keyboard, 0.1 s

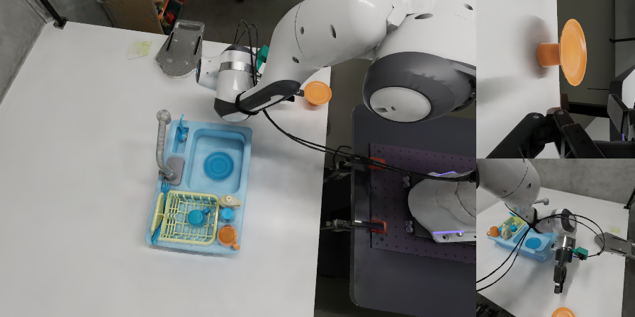R 194 722 461, 88 46 8, 47 -87 -13, 45. Camera 829, 0 95 32, 100 0 0

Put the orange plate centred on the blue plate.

> d1 f2 w2 k1 l1
